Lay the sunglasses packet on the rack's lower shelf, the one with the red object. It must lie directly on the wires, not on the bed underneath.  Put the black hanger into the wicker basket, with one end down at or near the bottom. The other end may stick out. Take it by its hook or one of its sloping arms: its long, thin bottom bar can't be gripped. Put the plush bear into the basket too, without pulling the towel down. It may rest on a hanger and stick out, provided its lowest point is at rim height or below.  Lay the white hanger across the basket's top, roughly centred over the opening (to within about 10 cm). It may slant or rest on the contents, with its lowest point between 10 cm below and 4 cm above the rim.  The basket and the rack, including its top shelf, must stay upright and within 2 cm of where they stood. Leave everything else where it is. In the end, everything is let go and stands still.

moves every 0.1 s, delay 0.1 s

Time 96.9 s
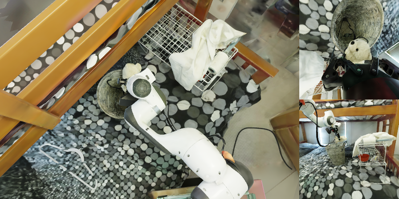C575 R473768342481591538403476509081e557691224

R478499464504505499490
R478499464504506499490
R476501461504506499490
R479498466504505500490
R479502467503505500490
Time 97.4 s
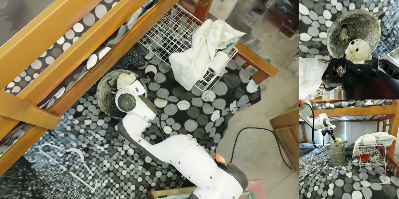C575 R465775331487591538403481512081e553691221

R480507469503505499490
R477513469503505499490
R481508475503505499490
R482515484503504500490
R486522493503504501490
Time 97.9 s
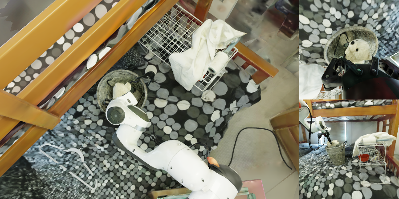C575 R458782322491592539402484515081e549691219

R487527498503504501490
R486530502504503502490
R484528505504502503490
R483522506504501504490
R483515507504501504490
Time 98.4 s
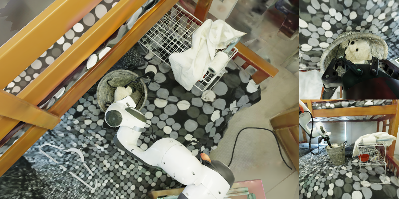C575 R459797321495592538402488517081e545696223

R483505506504501504490
R482500505504502504490
R482497504505502505490
R482496503505501505490
R483497503504501504490
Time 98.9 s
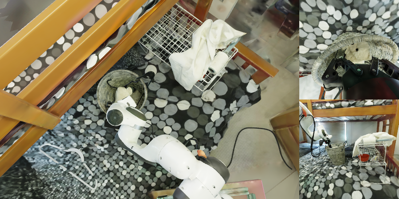C575 R458805324495592538402488518080e543700226

R484494501504501504490
R483493502504501504490
R483494502504501504490
R484493502504501504490
R484492502505501504490
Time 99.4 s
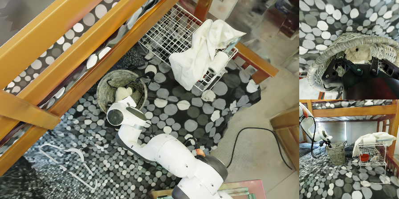C575 R458808324495592538402488517080e542702227

R484492502505501504490
R484491502504502504514
R484490502504502505507
R485489502504502505507
R485488501504501504500
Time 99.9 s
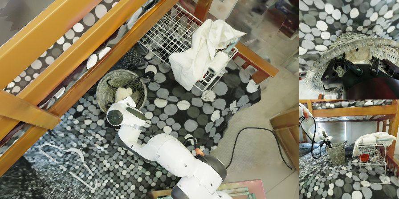C575 R458809324495592538402488518086e542702227

R485487501504501504500
R484487500504501504500
R487488500503501504500
R491492499502501502500
R497495500
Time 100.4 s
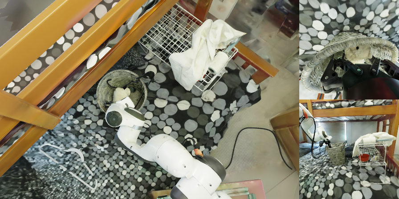C575 R454807325493591541403484518088e541702227

R500497500
R502499499
R502500499
R502500499
R502500498
R502500498
R502500498
R502500498
R502500498
R502500498
R502500498
R502500498
R502500498
R502500499
R501499499
R501499499
hold
R501498498493499502500
R501497497486497503500
R500497497479496504500
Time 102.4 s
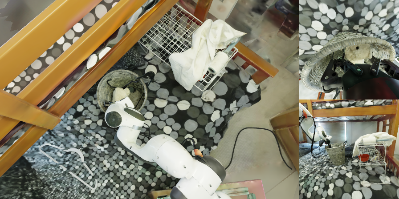C575 R454806324492592539403483519088e541702227

R499495498476495504500
R495495499475494505500
R490498500475494506500
R487503502481495506500
R485506505488496505500
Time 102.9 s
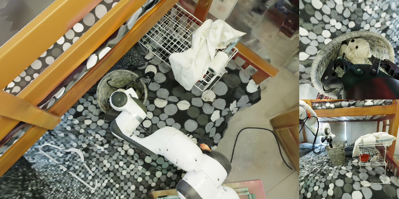C575 R458803322489598514403486519088e546703232

R486508505499498503500
R487507504507500501500
R488504504513501500500
R491503503518503499500
R494501501520503499500
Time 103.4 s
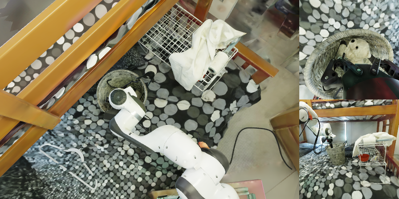C575 R455804323488598517403485518088e545705233

R498498500520504498500
R500497500520504498500
R501496500520504498500
R501497499514502500500
R500498498508501501500
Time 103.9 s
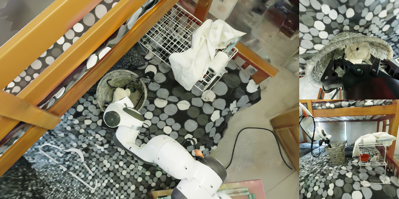C575 R454804324494591542403485518088e541701226

R500498500503500502500
hold
R498499501
R497500501
R497501500
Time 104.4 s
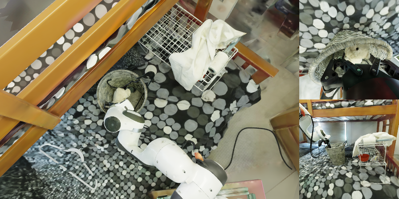C575 R455803324494589546403484518088e541700223

R498501500
hold
hold
hold
hold
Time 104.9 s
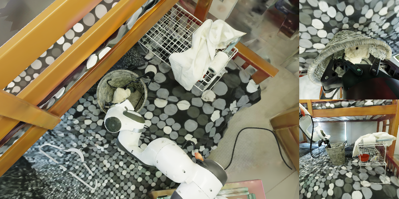C575 R454803323493588546403483518088e541700223

hold
hold
hold
hold
hold
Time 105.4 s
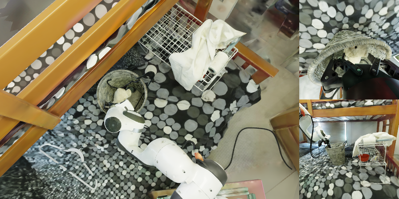C575 R454803323493588546403483518088e541700223

hold
hold
hold
hold
hold
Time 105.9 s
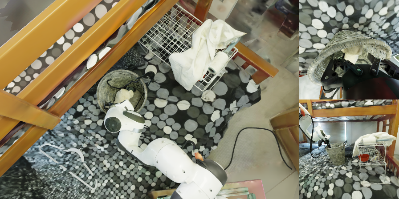C575 R454803323493588546403483518088e541699223

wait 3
R501485492
R502470484
R504453477
R507441471
R504441458497498497492
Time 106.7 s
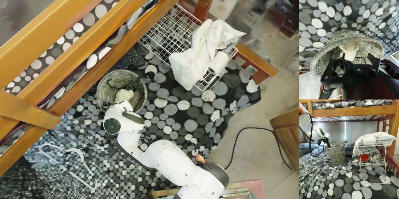C575 R453796322491587548403481517088e542697220

R498446447495495495492
R491466442492491494478
R486484442491488494484
R484498446491487494487
R490504462493490494500
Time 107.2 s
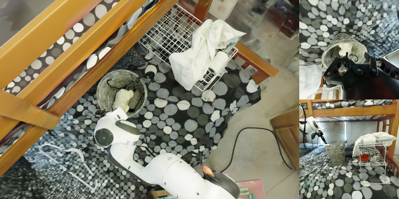C575 R448780306490589544402484510065e547688212

R489506464493490494486
R487506462492489494485
R482506457491487494488
R486505465492490495500
R484508466493490495487
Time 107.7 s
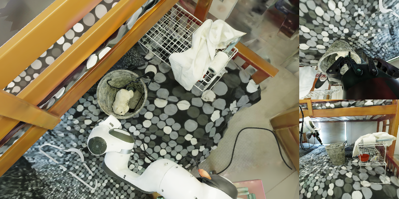C575 R441782292490592538401490498049e546688210

R482512466492489495487
R477517462492487494487
R481515470492490495495
R478518471492490495500
R476520471492489495500
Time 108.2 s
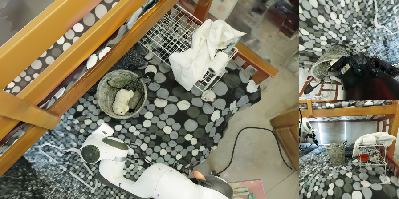C575 R435787280490594532401494486036e544689209

R473523468492487495500
R477518474493490496500
R476520475492490495500
R476522474492489495500
R473525471491488495500
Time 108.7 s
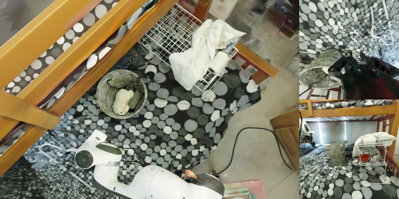C575 R428794270490596526403497475036e539692210

R477521477492491496500
R476523476492491496500
R475525476492490495500
R473528472492488495500
R477522477492490496500
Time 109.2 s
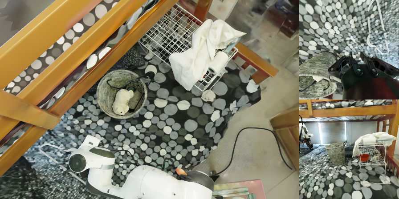C575 R421803261492598519407500464036e533698212

R476524477492491496500
R476526477492490496500
R473529474491489496500
R477523478492491496500
R476524477492491496500
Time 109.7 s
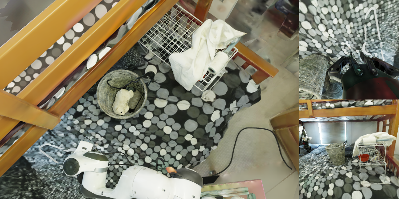C575 R413814251494599513412501452036e526707213

R475525476492490496500
R474527474491489496500
R477523478492491496500
R479521481492492497500
R481518484493493497500
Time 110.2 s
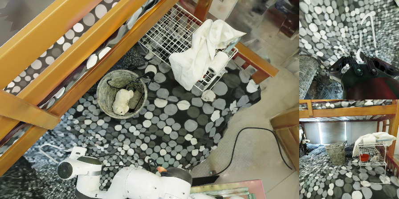C575 R407824243497600508418502443036e519716213

R483515486493494497500
R485512487493495497500
R486510488493495498500
R488508490494496498500
R490507491494496498500
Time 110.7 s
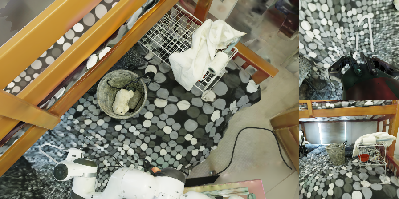C575 R403829239499600506421503439036e515723213

R491506491494497498500
R492505491494497498500
R492505491494497498500
R494504493494497499500
R495502494494498499500
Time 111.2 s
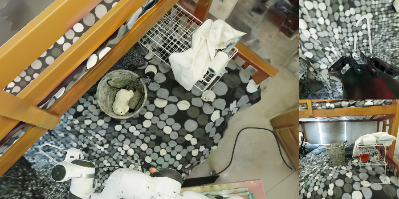C575 R401831237500600504423503437036e513727212

R497500496495498499500
R498499496495499499500
R498498496495499499500
R498498496495499499500
R498499497496499499500
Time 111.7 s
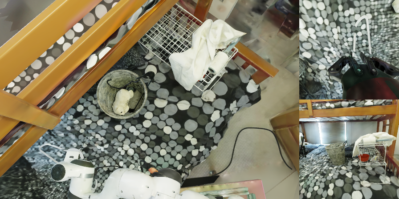C575 R400831236500600502423502436036e512728212

R499500499497499499500
hold
hold
hold
hold
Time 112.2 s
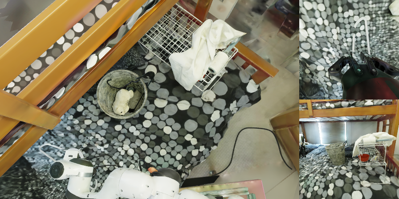C575 R399832236501600500424501435036e512730212

hold
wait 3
R502514499500500500495
R502527499500501500495
R502530499
R500534500
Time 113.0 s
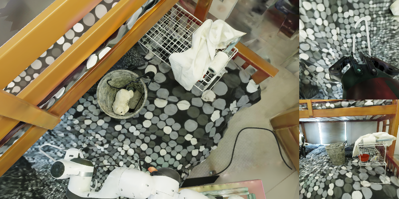C575 R400835235502600498424501435031e511732213

R496531502502501502500
R494524504502501503500
R493520506503501503495
R492517506503501503495
R492512506504500503500
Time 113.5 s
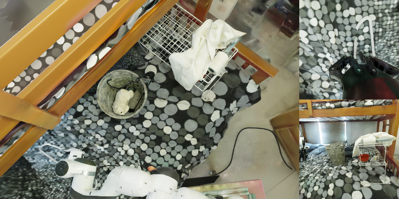C575 R402844234503600496424500435028e510736213

R492511506504500503500
R492511506504500503500
R492511506504500503500
R492512506504500503500
R492511506504500503500
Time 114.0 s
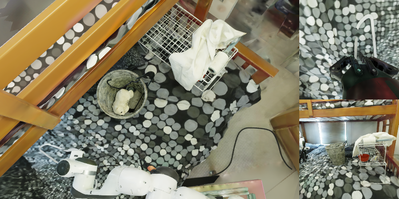C575 R402848234503600496423500436026e510738213

R492511506504500503500
R492510506504500503500
R492509506504500503500
R493508505505499502500
R493508505505499502500
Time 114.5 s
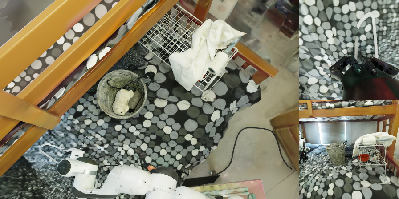C575 R402849234503600496423499436026e510740213

R493508505505499502500
R493508505504499502500
R494508505504500502500
R494508505504500502500
R494508505504499502500
R495508505504500502500
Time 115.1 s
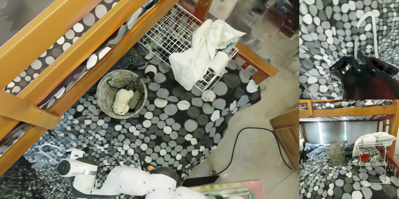C575 R401849235502600497423500436026e510740213

R496508504503500502500
R497508503
R499508503
R501508502
R501508501
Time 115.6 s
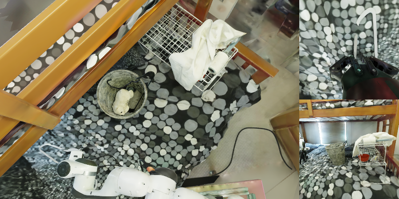C575 R400849235501600499424500435026e509740212

R502508501
R502508501
R502508501
R502508501
R502508501
R502508501
R502505501
R502502501
R502502501500501500473
R502502501500501500473
R503501500500501499476
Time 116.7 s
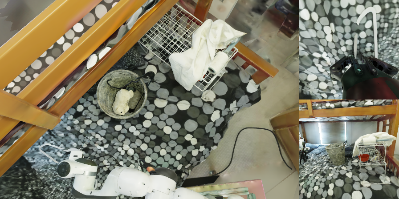C575 R399849236500600500424500435019e509740212

R503501498500501499486
R503500498500501499486
R503501498500501499486
R503500498
R503500498
R503500498
R503500498
R503500498
R503501498
R503500498
R503500498
R503500498
R503500498
R503500498
R503501498
R503500498
R503500498
R503501498
R503501498
R503500498
R503491498
R503482498
R503463498
R503443498
R504444498
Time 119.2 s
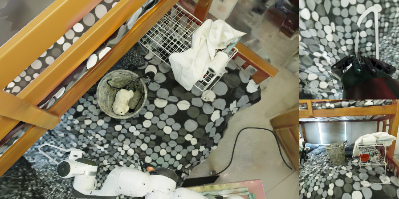C575 R399848237500600500424500435014e509740212

R507453496
R511467492498501497490
R513478490497501497490
R514483489497501496490
R513483490497501497490
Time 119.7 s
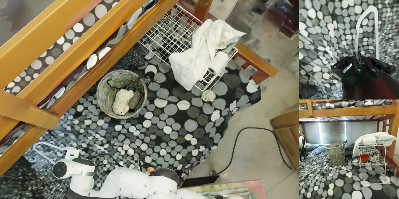C575 R397839238498600502424500435014e510735212

R511482492498501497490
R508484494
R506488497
R504495499
hold
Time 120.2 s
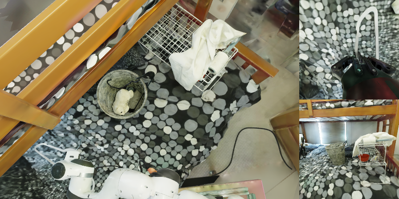C575 R400834236501600500424501436014e511731212

R499504501
R497504501
R495503500
R495502500
R495502500
R495502501
R495502501
R495502501
R504484513502504503490
R512465525503507504490
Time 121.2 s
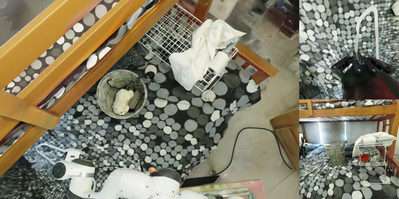C575 R401834236501600500423501436014e513727213

R523448536505510505490
R534435541506512504490
R542431540507513503490
R547431537507513503490
R550436536506513502490
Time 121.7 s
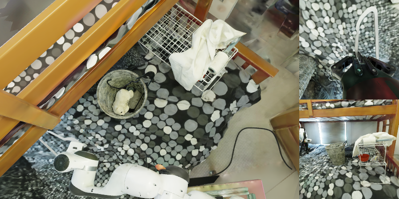C575 R404817250495600505415498447014e519717215

R552440537506514502490
R554445539505515502490
R555448540504516502490
R557452541502517501490
R559455541501518501490
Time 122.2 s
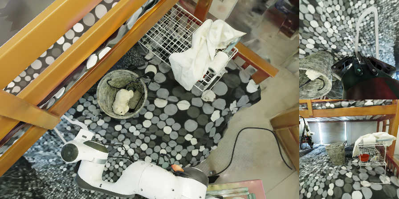C575 R418795266493599512407498463014e531701214

R556463536500517500490
R553470530499515499490
R550475525498514498490
R539483514499510497490
R538485515498510497490
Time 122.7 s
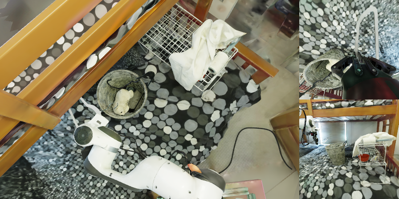C575 R434782283493599513401495484014e541693214

R539485517498510497490
R543483522497511497490
R537485518498509498490
R537486519498509497490
R538487520498509497490
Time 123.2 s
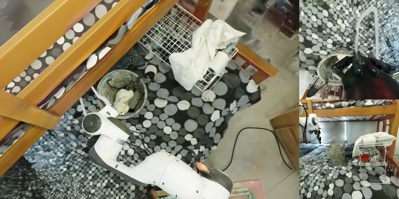C575 R444778291495599512400496495013e544691215

R541488524497510497490
R534489519497508497490
R534491521497508497490
R534492522497507496490
R537494526497508496490
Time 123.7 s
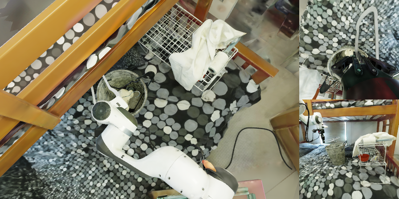C575 R455776300498599511400498505013e547691217

R530495521497506497490
R530500523497506497490
R530505525497506496490
R531508528496506496490
R524507522497504497490
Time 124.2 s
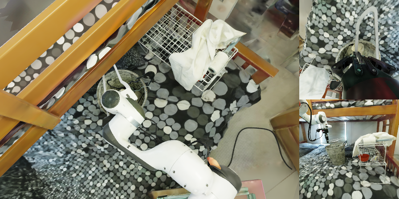C575 R467776310503600509401502515013e549691219

R516515516497503498490
R510520508498501498490
R506522504
R504521504
R504518506
